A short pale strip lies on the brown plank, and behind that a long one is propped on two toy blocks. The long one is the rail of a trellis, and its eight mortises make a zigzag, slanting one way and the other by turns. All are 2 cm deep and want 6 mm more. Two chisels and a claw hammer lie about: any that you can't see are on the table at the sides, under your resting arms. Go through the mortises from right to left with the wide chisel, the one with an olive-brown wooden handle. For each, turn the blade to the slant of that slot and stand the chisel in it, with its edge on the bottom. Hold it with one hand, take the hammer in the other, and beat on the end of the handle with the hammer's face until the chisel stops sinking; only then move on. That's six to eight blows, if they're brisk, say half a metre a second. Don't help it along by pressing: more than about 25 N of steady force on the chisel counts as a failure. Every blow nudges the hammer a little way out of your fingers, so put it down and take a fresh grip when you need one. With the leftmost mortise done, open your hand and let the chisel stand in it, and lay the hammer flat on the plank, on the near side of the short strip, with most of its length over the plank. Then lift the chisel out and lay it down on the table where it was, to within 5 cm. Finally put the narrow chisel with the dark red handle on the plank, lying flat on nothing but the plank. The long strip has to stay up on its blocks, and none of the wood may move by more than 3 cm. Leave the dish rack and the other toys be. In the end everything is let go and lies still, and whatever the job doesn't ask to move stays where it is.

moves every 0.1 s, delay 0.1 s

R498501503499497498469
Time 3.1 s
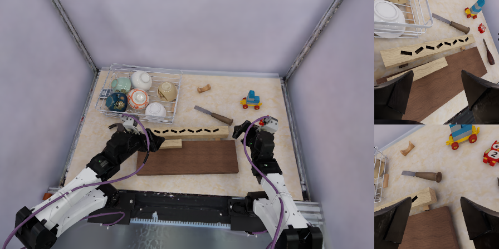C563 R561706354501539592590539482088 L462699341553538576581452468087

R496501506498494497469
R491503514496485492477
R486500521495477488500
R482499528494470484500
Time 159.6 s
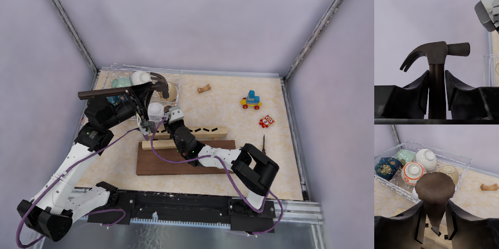C563 R474692367461502592592496539030 L466642362583502555499600497027

R502491500
R502491501
R502491501
R502491501
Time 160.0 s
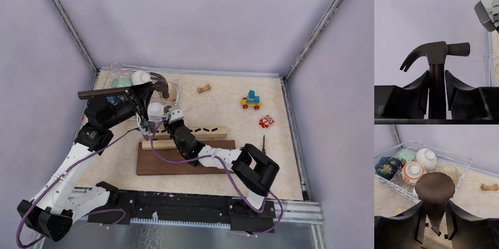C563 R474692367460502592592496540030 L466642362583502555499600497027

R502491501
R502491501
R502492501
R501492501
R501492502
R501492502
R501492502
R501492502
R501492502
R501492502
R501493502
R501492501
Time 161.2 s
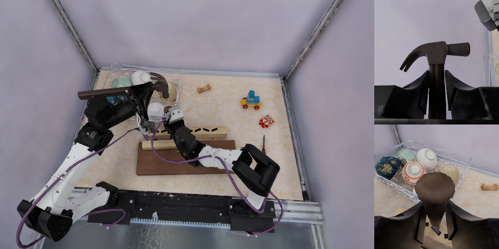C563 R474692366460502592591496540030 L466642362583502555499600497027

R501493501
R500493501
R500494501
R500496501
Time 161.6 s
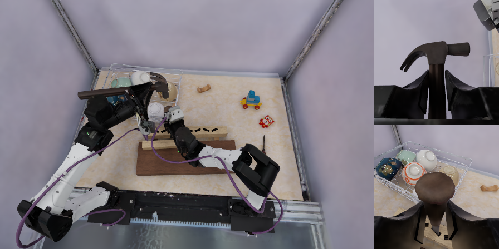C563 R474692366460501592592496540030 L466642362583502555499600497027

R500495501
R500496501
R500496500
R499496500
R499496500
R500496500
R500496501
R500497500
R500497500
R499497500
R500498500
hold
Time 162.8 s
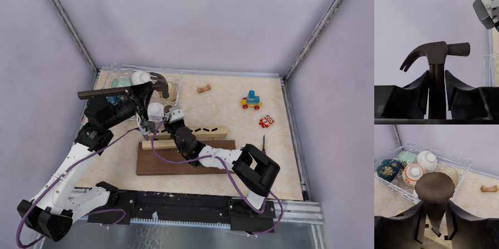C563 R474691366460500592592497540030 L466641362583502555499600498027

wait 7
R500499500 L500498501
R501496500 L499496501
R502491499501500502490 L499494502
R503485498 L498492503
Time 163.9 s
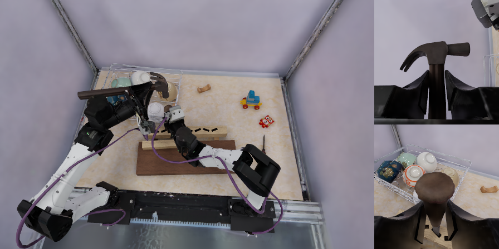C563 R474689366460499592592497540030 L466641362583502555499600498027

R504482498502500503490 L498490503501500500490
R505480497502500504490 L499491503
R506481498502500504490 L500496502
R505483497502500503490 L502499502
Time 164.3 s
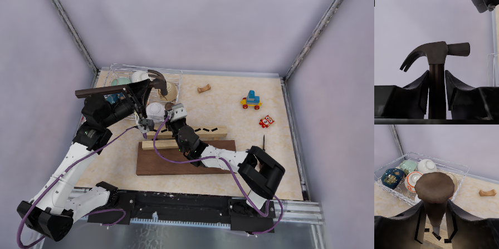C563 R476682366461494592592501539030 L465638363583500556500600500027

R502489498501499501490 L502501502
R499493498500497499490 L502501502
R493500498499490497490 L497503501
R486503497500483495490 L492504499
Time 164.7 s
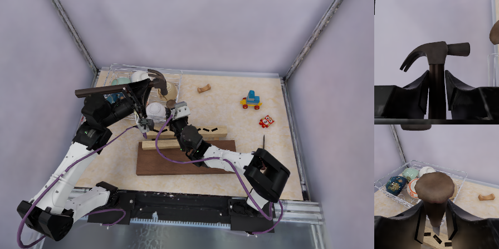C563 R477677365461490591592503540030 L465638363583500556500600500027

R478507494500471493490 L487506498
R472512492501463491490 L485508496
R467517489500458490490 L486510493
R463519484500455489490 L487512490499503501490
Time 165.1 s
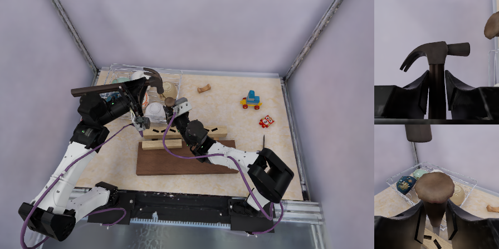C563 R474674366443488581582500557030 L460638364582500557500600500027

R462520481500456490490 L488515489498503501490
R463521481500459491490 L489518490497503501490
R468528484499467491490 L489519492497503501490
R475535486497474491490 L489519492497503501490
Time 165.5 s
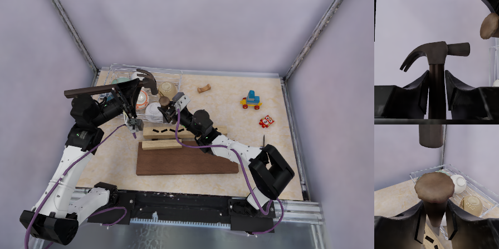C563 R466673364416488553554494584030 L455639362582499557500600501027

R482535490496482492490 L493517494497502500490
R487531493496488493490 L498514495497502500490
R491525498497493495490 L502512495497502500490
R493521501497496495490 L503512496497502500490
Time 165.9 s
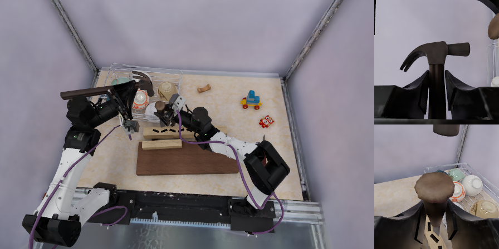C563 R463677361409491541542493590030 L452640362583499556500600502027

R494520503497498495490 L502513497497501500490
R495520504497498496490 L501513497497501500490
R495520504497499496490 L501513498497501500490
R495519504497499496490 L501509499497501500490
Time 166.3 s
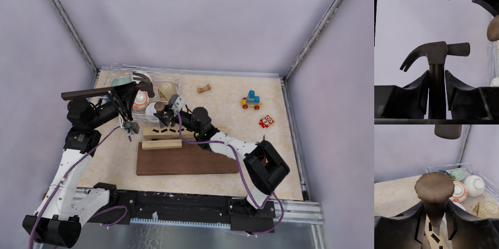C563 R463678360409491540541493591030 L453641361583499555500600501027

R496518504497499496490 L501505500
R497512502498499497490 L500502500
R499505501 L500502500
hold
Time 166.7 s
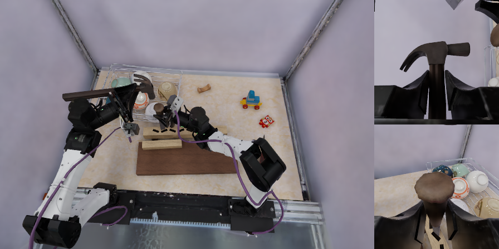C563 R462683361408495540540495591030 L453642361584500555500600500027

hold
hold
hold
hold
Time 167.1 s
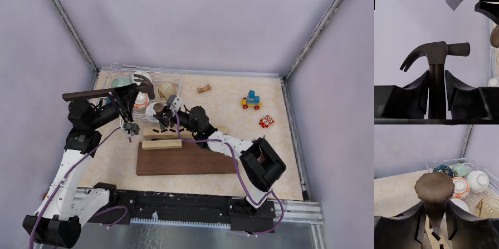C563 R462683361408496540540494592030 L453642361584500555500600500027

hold
hold
hold
hold
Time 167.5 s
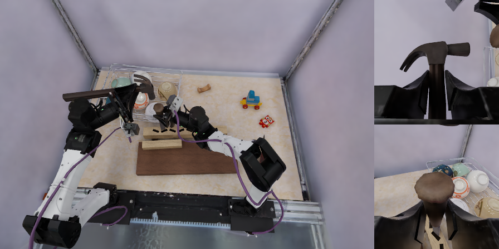C563 R462683361408496540540494592030 L453643361584500555500600499027

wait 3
R501499500 L502494500
R502498500 L504489499
R502499500 L506484499
R502500500 L506477499
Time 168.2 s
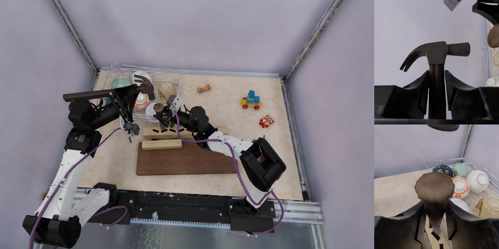C563 R462683362408496540540494591030 L453644361584502555500600497027

R501502500 L505476499
R500503499499500499490 L502481501503498500490
R500506499 L500489504
R499508500 L500494504
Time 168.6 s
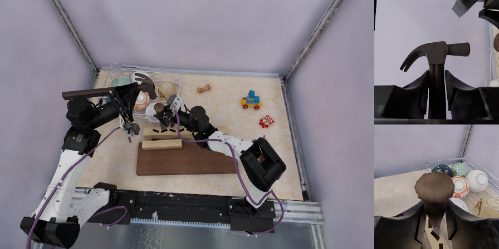C563 R462683362408496540540494591030 L455639359584501554500600498027

R499511500498500498490 L500493504
R498514501498500498490 L500491503
R498516501497500498490 L500491503
R497519501497500497490 L500492503
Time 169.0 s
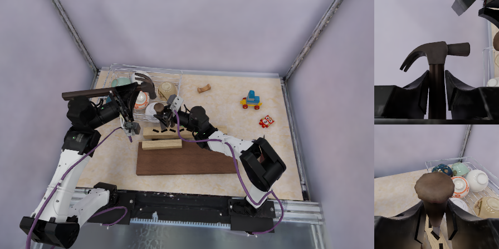C563 R462683362408496540540494591030 L454639360583502555500600497027

R498516501497500498490 L500496502
R499512500
R499510500
R499509500
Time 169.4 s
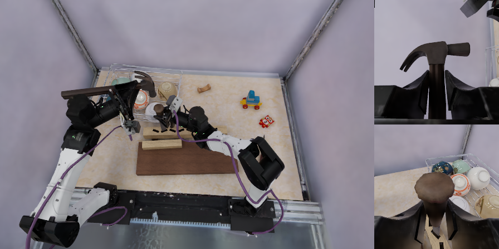C563 R462686362408498540540495592030 L454638360583501556500600498027

R499509500
R499509500
R499508500
R500505500
R500502499
hold
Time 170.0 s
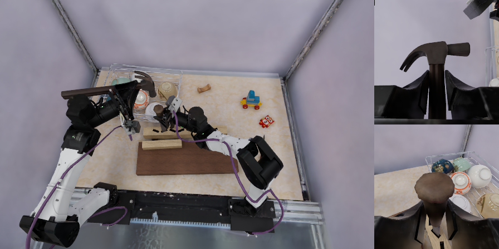C563 R461688362408499540540496592030 L454638360583501556500600498027

hold
R499509500499500498490 L500516499
R498518501497500497490 L500532497
R498518501497500497490 L500533498
R499515501498500498490 L500527497
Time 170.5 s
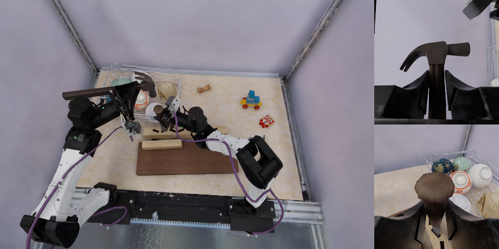C563 R461690363408501540540496592030 L454644360583501556500600498027

R500506500 L500509497
R500504499 L500499496
R500504499 L501549497
R500504499 L501599497
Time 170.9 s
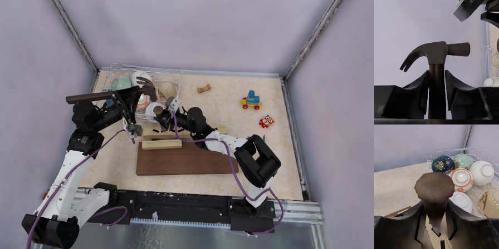C563 R461691363408501540540497592030 L454646361583500556500600500027

R500505500 L501548497
R500506500 L501467499497501500490
R499504499 L501435500496501500490
R500504500 L501449499
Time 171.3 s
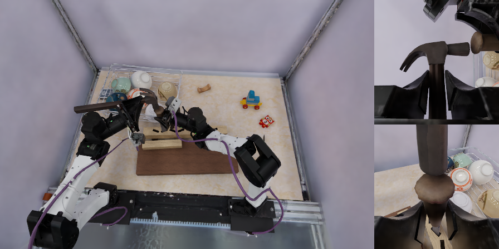C563 R461691363409501540540497591030 L454654360583499556500600501027

R500504500 L501539497495501500490
R500505500 L501626504487501501490
R500506500499500498490 L501579506485501501490
R500507500 L501489504488501501490
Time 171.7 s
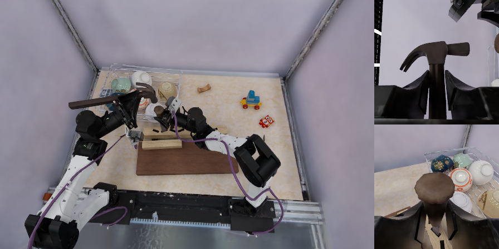C563 R462692363409502541541498591030 L454663360583499556500600502028

R499504499 L501433500496501500490
R499504500 L500448497
R499504500 L500540497495501500490
R499504500 L501628504487501501490
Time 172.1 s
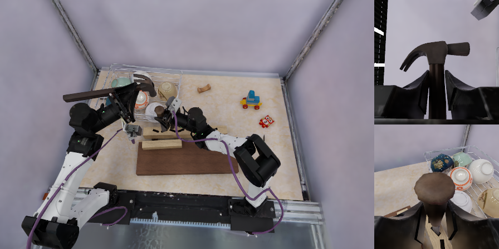C563 R462692363409502541541498591030 L454638358583491555502599513027

R499505500 L501580506485501502490
R499506500 L500489504487500501490
R498503499 L500433500496501500472
R498503499 L500449497497501500473
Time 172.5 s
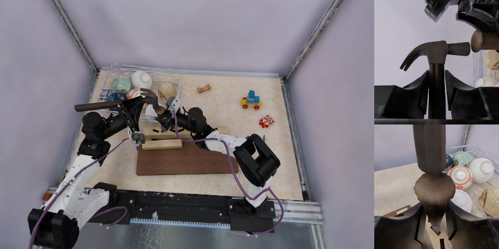C563 R462693364409502541541498591030 L454648360583497556501600504027

R499503499 L500543499494501500473
R499503499 L501630505485501501473
R499504500 L500581507484500501490
R499504500 L500489504487500501490
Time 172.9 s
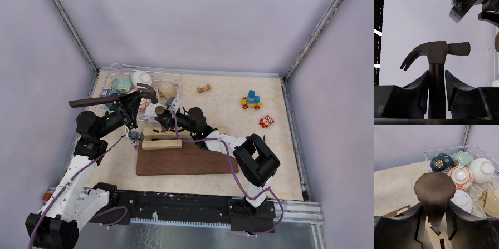C563 R462693363409502541541498591030 L454657359583496555501600507028

R500500500 L500500500500500500490
R500500500500500500490 L500500500
L500529496
L501538503490501501490
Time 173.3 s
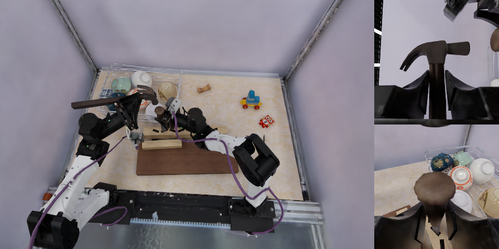C563 R461693363409502540540497591030 L454658359583495555501600508027

L500518503494500501490
L500511501496500500490
R500502501 L500487503491500501490
R500503501499500498490 L500462504486500501490
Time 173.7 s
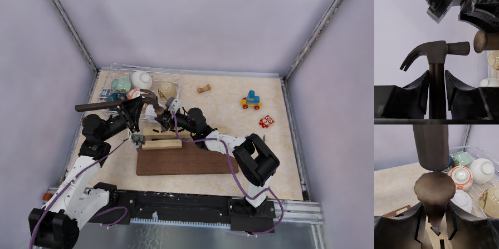C563 R461693363409502540540497591030 L454660360583497555500600505027

R500503501 L500463503487501501490
R500503501 L500472501492500500490
R500503501 L499551500492500500490
R500503501 L500622502487501501490
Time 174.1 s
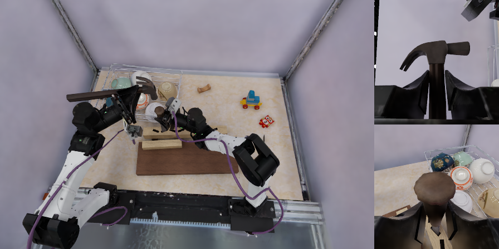C563 R461693363408502540540497592030 L454645361583497555500600505027

R500503501 L499568502487500501490
R500503501 L500478500490501500490
R500503500 L501445500491501500472
R501503500 L500459498493501500473
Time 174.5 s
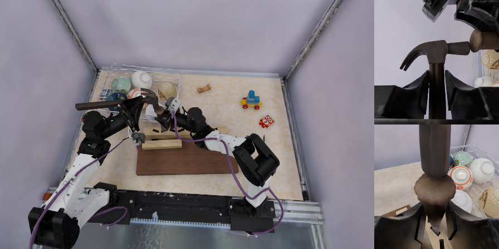C563 R461693364408503540540497592030 L454652362583501556499600500027

R501503500 L500543497493501500473
R501503500 L500623502486501501473
R501503500 L501573503485501501490
R501503500 L501483501489501500490
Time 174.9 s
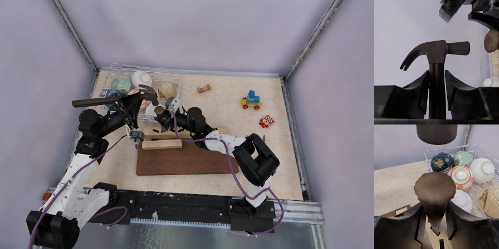C563 R461693364409503540540497591030 L453664361582500557499600502029

R500500500 L500500500500500500471
L500500500500500500473
L500526497501500500473
L501530502492500501473
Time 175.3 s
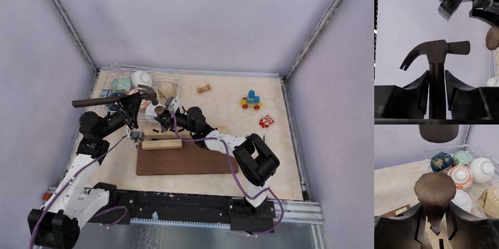C563 R461693364409503540540497592030 L454660361583497556500600504027

L501510502497500500490
R500501499 L501478498495501500490
R501502498 L502450497492502500490
R501502498 L502451497492502500490
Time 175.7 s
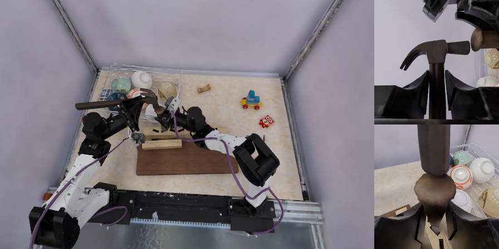C563 R461693364409504540540497592030 L454658361583501556499600499027

R500502498 L501462496495501499490
R501502498 L501545498493501500490
R501502498 L502620502487501500490
R501502498 L502577502487501501490
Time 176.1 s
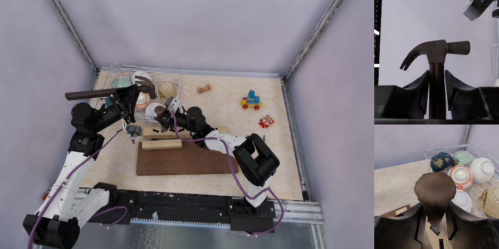C563 R461693364409504540540497592030 L454653361583497556500600505027

R500502498 L501496500490501500490
R500502497 L502444499494502500472
R500502497 L502447498495502500473
R500501497500500501490 L502470497494502500473
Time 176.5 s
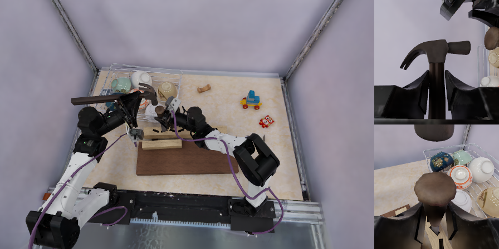C563 R461693364409504541540497591030 L453645361582496557500600506027

R500500498 L502496499489502500473
R500500498 L502506501487502501490
L502503502489501500490
L501497500492501500490
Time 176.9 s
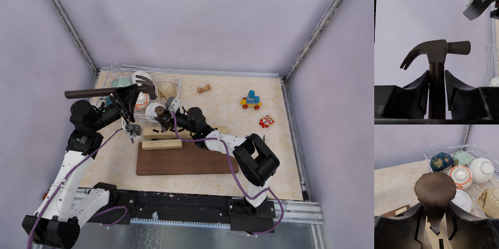C563 R461693364409503540540497591030 L454643361583500556499600500027

L501494499495501500490
L501496498496501500490
L501499499496501499490
L501502500496501499490
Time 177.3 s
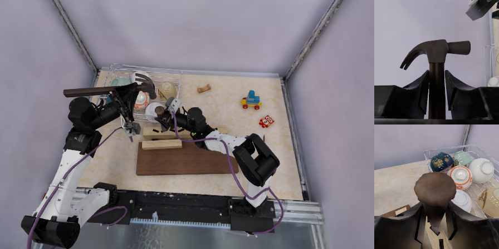C563 R461693364409503540540496591030 L453641361583501556499600499027

L501502500496501499490
L501502500496501500490
L501501500496501500490
hold
hold
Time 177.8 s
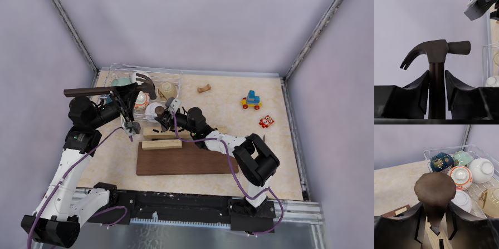C563 R461693364409503540540496591030 L454642361583503556499600496027

L501500498
hold
hold
hold
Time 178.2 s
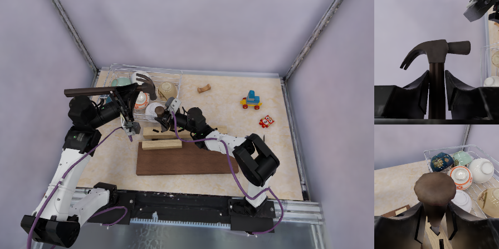C563 R461693364409503541540496591030 L454642361583504556499600495027

hold
hold
L500500500
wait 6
R500496500501500501490
R501491499502500502490
R501491499502500502490
R500492500502500502490
R500492500503500502490
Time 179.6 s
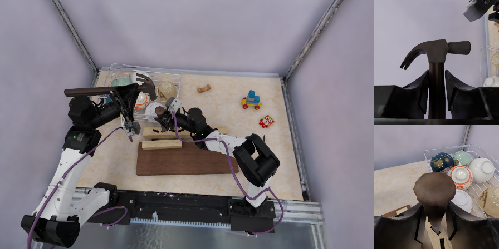C563 R462693363409503541541497591030 L454642361583503555499600495027

R500492501503500502490
R500491501503500502490
R500491501503500502490
R500492501502500502490 L500502500
